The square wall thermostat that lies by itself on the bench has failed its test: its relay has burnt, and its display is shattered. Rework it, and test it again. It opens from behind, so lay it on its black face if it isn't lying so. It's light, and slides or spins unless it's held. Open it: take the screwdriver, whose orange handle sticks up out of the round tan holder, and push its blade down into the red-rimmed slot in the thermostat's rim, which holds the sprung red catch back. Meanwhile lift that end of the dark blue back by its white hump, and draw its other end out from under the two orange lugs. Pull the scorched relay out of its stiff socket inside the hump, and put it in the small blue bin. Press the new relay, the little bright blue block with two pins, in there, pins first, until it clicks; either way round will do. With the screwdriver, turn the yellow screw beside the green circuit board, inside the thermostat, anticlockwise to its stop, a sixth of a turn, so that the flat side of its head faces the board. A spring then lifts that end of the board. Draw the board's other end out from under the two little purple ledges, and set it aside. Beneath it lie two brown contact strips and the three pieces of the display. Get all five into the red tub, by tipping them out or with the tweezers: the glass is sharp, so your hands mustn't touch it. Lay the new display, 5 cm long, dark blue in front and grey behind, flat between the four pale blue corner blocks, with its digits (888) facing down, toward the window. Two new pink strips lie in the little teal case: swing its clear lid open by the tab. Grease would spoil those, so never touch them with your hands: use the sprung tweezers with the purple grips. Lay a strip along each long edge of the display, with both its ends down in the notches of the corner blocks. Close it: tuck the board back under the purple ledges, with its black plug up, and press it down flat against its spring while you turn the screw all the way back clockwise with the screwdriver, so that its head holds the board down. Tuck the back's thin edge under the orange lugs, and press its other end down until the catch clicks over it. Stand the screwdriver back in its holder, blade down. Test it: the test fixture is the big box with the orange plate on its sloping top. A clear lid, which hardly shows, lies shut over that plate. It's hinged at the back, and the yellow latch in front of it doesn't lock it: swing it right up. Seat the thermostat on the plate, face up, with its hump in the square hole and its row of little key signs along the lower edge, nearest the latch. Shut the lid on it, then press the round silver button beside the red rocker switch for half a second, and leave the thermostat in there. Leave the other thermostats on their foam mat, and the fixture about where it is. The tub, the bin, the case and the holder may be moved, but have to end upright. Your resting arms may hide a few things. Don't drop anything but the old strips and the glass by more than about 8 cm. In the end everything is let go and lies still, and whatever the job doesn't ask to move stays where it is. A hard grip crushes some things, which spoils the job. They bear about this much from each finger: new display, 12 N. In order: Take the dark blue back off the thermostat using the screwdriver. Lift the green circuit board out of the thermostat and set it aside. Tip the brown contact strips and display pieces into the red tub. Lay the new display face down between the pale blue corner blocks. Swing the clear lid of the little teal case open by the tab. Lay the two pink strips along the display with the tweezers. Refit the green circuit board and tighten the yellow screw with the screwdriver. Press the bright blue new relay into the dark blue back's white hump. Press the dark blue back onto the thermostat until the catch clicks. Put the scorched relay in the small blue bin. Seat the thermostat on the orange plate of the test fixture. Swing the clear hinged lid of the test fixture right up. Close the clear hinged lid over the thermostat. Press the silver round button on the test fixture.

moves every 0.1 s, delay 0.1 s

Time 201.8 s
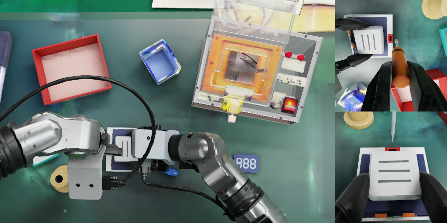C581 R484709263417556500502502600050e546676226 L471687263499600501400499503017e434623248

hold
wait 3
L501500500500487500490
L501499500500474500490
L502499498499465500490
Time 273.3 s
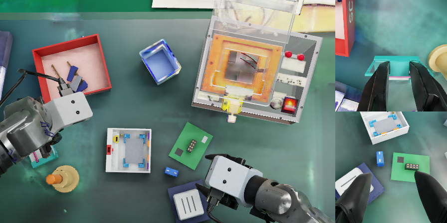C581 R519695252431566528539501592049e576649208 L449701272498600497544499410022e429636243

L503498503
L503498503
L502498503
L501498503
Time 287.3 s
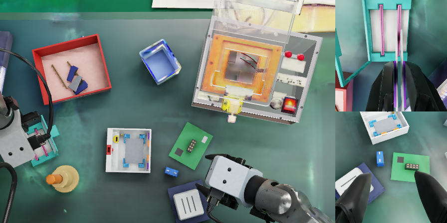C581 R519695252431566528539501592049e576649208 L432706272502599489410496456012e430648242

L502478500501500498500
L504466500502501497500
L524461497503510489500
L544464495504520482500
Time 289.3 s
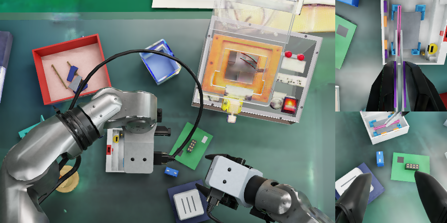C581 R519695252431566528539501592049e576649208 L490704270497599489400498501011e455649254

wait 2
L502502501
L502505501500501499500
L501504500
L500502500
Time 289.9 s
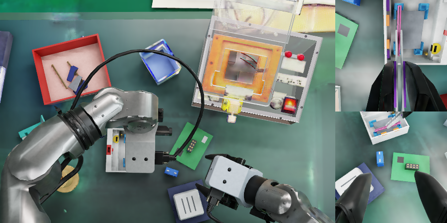C581 R519695252431566528539501592049e576649208 L490704270498599489400498501012e455649254

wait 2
L500501499500501501500
L500501498
L499502499
L499503499
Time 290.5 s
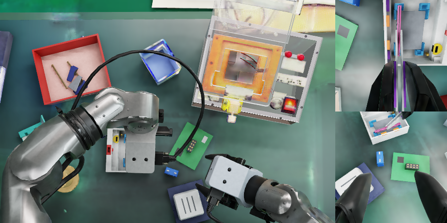C581 R519695252431566528539501592049e576649208 L491705270498599489400498502012e456649254

L499504500e501494502
L499505500e501493503
L499504500
L500504499
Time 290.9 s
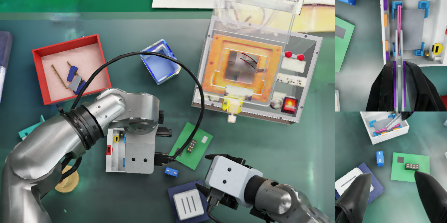C581 R519695252431566528539501592049e576649208 L490706270497599490400497504012e456648255

hold
hold
hold
hold
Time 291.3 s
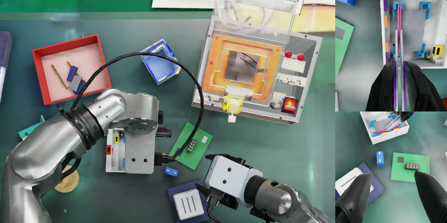C581 R519695252431566528539501592049e576649208 L490707270497599490400497503012e456648255

L500500500500500500504
L500499500
hold
hold
hold
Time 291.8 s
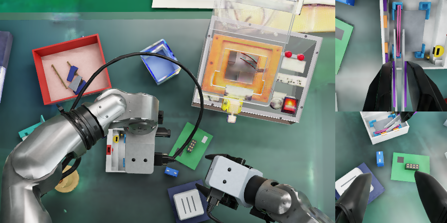C581 R519695252431566528539501592049e576649208 L490707270497599489400497503015e456648255

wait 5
L500494500
L500490500
L501477499
L502468499
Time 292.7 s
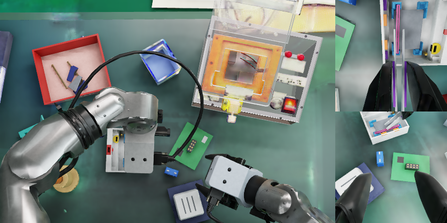C581 R519695252431566528539501592049e576649208 L490704270497599490400497503015e454647255

L481468496497498496500
L461475493494497493500e460477491
L446480492494495493500e452477484
L448483488494497494500
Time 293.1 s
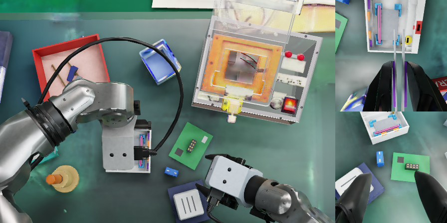C581 R519695252431566528539501592049e576649208 L480694271501599488400501497015e445640253

L447487488496495495500
L445488491498493496500
L443494494500489499500
L443498498502487500500
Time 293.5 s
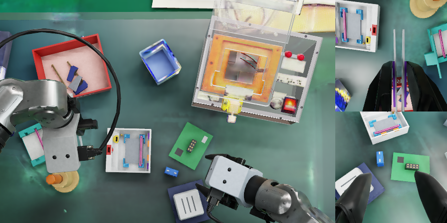C581 R519695252431566528539501592049e576649208 L460688269507599485401505489015e431634246

L444513504505481505500
L444525510508478509500
L458541513508479511500
L469551515507481511500
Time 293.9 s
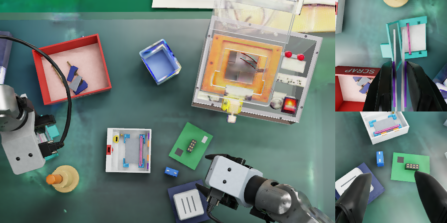C581 R519695252431566528539501592049e576649208 L443693271506600492406503467015e426635240

L482537510504489508500
L487518505503494505500
L490504500501498503500
L493503498
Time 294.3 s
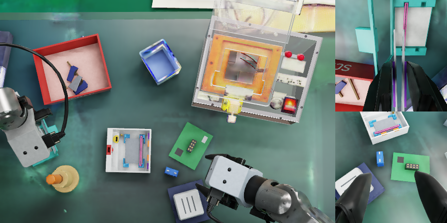C581 R519695252431566528539501592049e576649208 L438703275500600499410499456015e427640241

L494503497
L495503497
L496503497
L497501498
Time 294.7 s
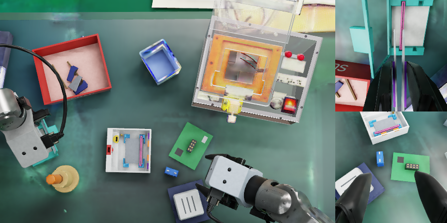C581 R519695252431566528539501592049e576649208 L438704275499600498410499456015e427640241

L498501499
hold
hold
hold
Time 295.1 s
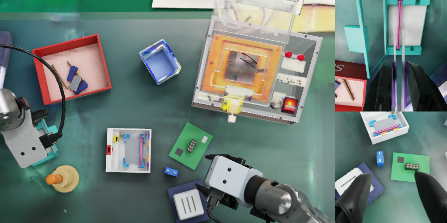C581 R519695252431566528539501592049e576649208 L437704275498600498410498456015e427640241

hold
L500503499499499500500
L499505498498499500500
L499504498
L499502499
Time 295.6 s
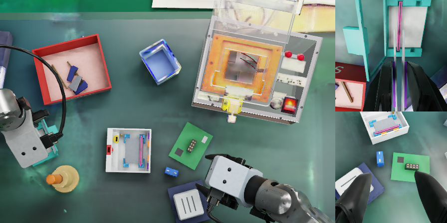C581 R519695252431566528539501592049e576649208 L437705274499600497411497455015e427640241

L499503499
L500505499
L500506500
L499506500
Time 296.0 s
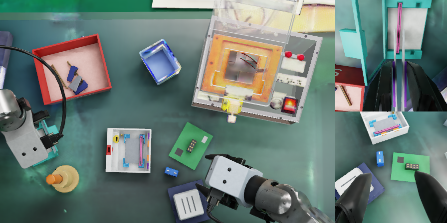C581 R519695252431566528539501592049e576649208 L437706274499600496411497455015e427641241

L499504500
L498502499
hold
hold
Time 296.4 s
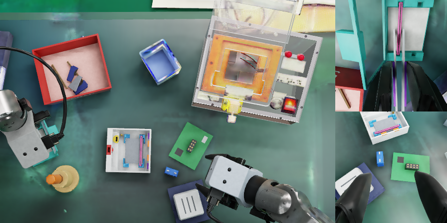C581 R519695252431566528539501592049e576649208 L437707274499600497411497455015e428642241

hold
L500500500500500500494
L500500500500500500494
L500500500500500500495
hold
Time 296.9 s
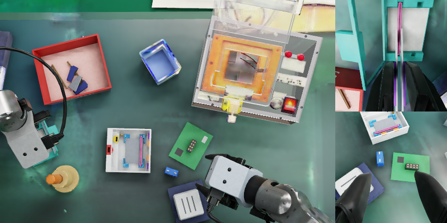C581 R519695252431566528539501592049e576649208 L437707274499600497411497455012e428642241

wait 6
L500497500
L500494500
L500491500
L502489502
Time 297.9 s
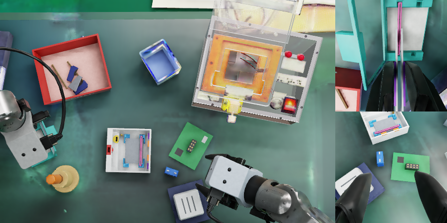C581 R519695252431566528539501592049e576649208 L436707274498600496411496455011e427641241

L504476502501501498500
L505463501501503497500
L521454497502514492500
L538454493503524488500
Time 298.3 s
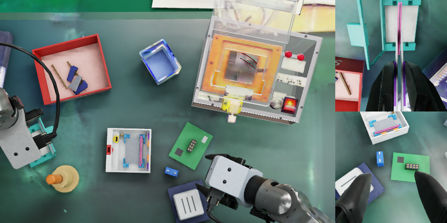C581 R519695252431566528539501592049e576649208 L435698274498600497410496457011e426637240

L555470495502527489500
L565485500501525491500
L569501504500520496500
L566508506501515499500
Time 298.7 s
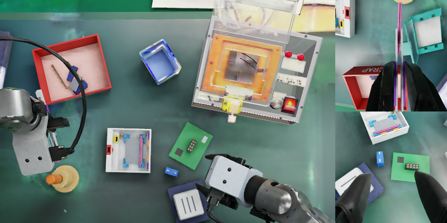C581 R519695252431566528539501592049e576649208 L453690272507600496401506485011e427634242

L564514503501510503500e531520527
L561517502502507506500e537521526
L550527501503503507500
L539535500503501507500
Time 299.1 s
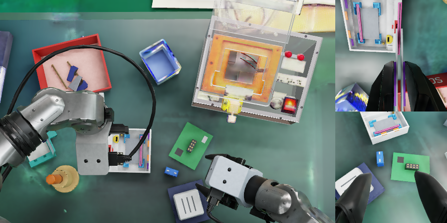C581 R519695252431566528539501592049e576649208 L476696270503600495400503500011e438641250

L518526501503499505500
L507511503502499502500
L499500504
L502499501
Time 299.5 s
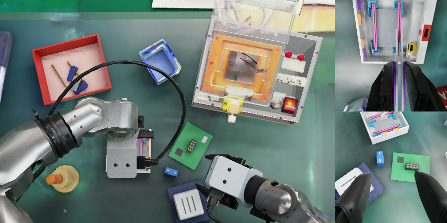C581 R519695252431566528539501592049e576649208 L482704270497600497400497499011e446646253

L503498500
L503498500
L503498500
L502499501
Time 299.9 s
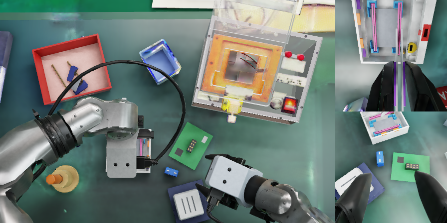C581 R519695252431566528539501592049e576649208 L482704270497600497400497500011e446646253

L502499501
hold
hold
hold
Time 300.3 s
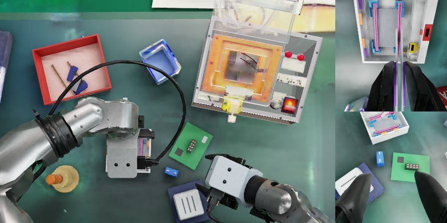C581 R519695252431566528539501592049e576649208 L483704270498600497400498500011e446646253

hold
L501502500501502500500
L501505500
L500505500
L499504499
L498503498
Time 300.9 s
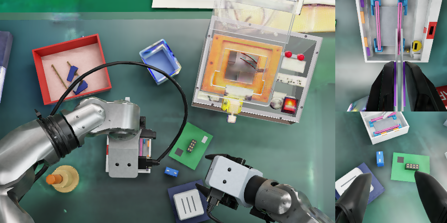C581 R519695252431566528539501592049e576649208 L484704271499600499400499502011e447647253

L498503498
L498502498
L498502498
L499502498
L499501499
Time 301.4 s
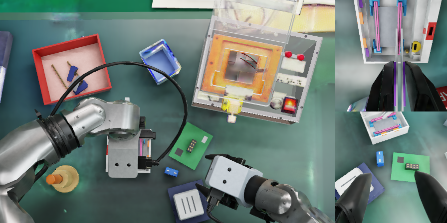C581 R519695252431566528539501592049e576649208 L483705270498600499400498502011e447647253

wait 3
L500500500500501501500
hold
L500502500
L500503501
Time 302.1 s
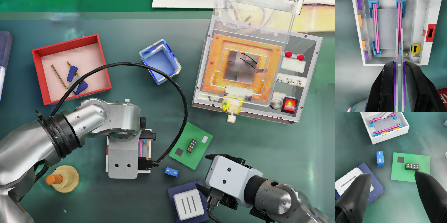C581 R519695252431566528539501592049e576649208 L483705270498600498400498502011e447647253

L500505501
L500506500
L500505499
L500503499
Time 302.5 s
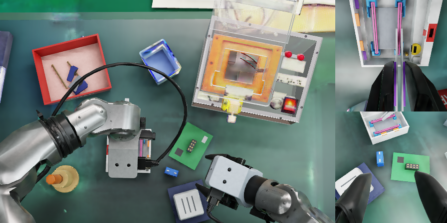C581 R519695252431566528539501592049e576649208 L483707270497600498400497502012e447647253

hold
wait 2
L500501499500500500504
hold
hold
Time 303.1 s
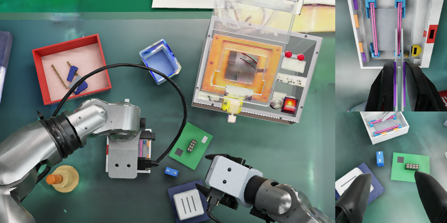C581 R519695252431566528539501592049e576649208 L483707270497600498400497502013e447648253

hold
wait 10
L500495500
L500490500
L501476501
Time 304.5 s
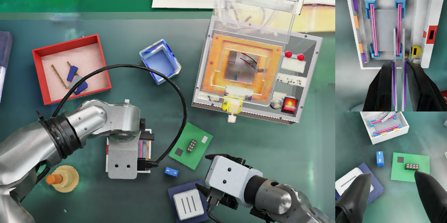C581 R519695252431566528539501592049e576649208 L482707270497600499400497503015e447647253

L504464501
L493455503497488493500
L481453504494475488500
L469457504492466484500e462471481
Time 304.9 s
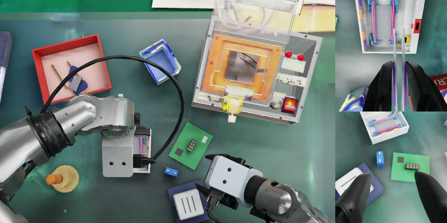C581 R519695252431566528539501592049e576649208 L479696271499600498400498494015e442642252

L469463502493466483500e464474476
L462476498493465483500
L459486494493466483500
L454494493494465483500
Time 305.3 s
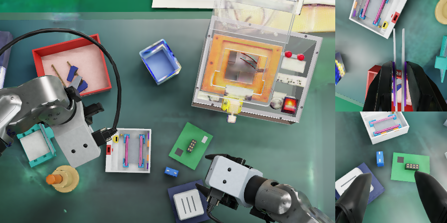C581 R519695252431566528539501592049e576649208 L464685273516598493413511452015e429634243

L452499493496465483500
L449506491496464484500
L448510490497464485500
L447516488498463486500
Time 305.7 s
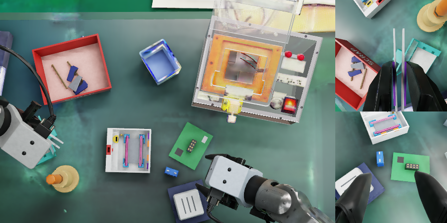C581 R519695252431566528539501592049e576649208 L446687269535594496444518419015e420632231

L445520485498462487500
L446522482498462488500
L447522481498461489500
L451522478497461490500
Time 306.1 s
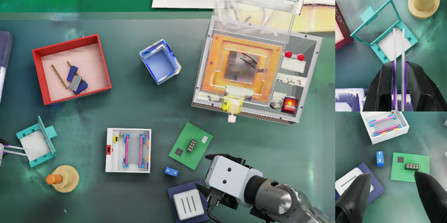C581 R519695252431566528539501592049e576649208 L428696263547588508486516402015e418636225

L453521476497460491500
L459516473496460493500
L464512472496460494500
L475510471495462494500
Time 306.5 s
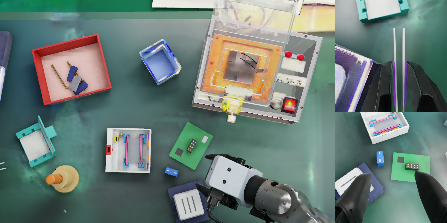C581 R519695252431566528539501592049e576649208 L414705252550584522532506406015e417645220

L484512472495464493500
L491516482497477496500
L493519493499489499500
L491513498500496502500
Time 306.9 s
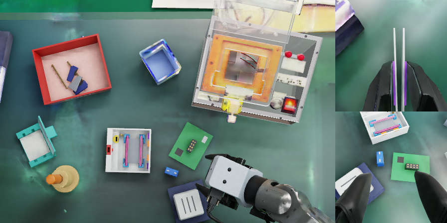C581 R519695252431566528539501592049e576649208 L411711245548581534563496422015e416646213

L489504497499498504500
L489498496499499504500
L493499495
L493499495
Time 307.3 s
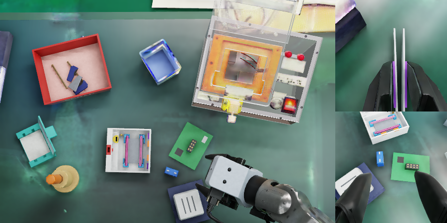C581 R519695252431566528539501592049e576649208 L410713245546581536564497423015e418650214

L494499495
L494500495
L495500496
L497500498
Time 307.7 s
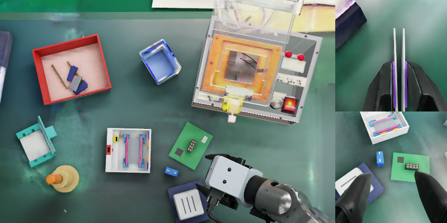C581 R519695252431566528539501592049e576649208 L408713245545582535564498423015e418650213

hold
hold
hold
hold
R498512512500504500500 L500500500500500499520
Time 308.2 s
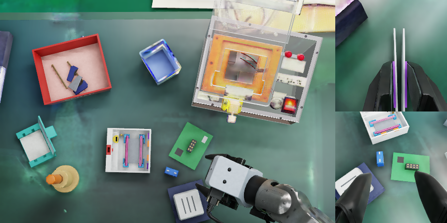C581 R519695252431566528539501592049e576650208 L408713244544583535564498424015e418650213

R496524524500507500500 L500500500500500499520
R497535532500510498500 L500485502499503501512
R499540530498510497500 L501471503498507502500
R501529518498507497500 L506478502491519503500
